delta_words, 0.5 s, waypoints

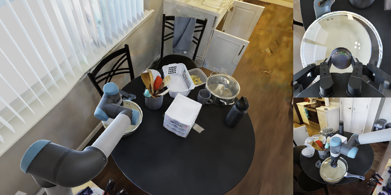R -167 1066 663, 7 99 11, 86 0 -50, 48. Camera 1231, 0 81 59, 100 0 0

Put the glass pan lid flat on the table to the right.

R right 112 up 138 near 161 tipaway 1 cw 13 close 40
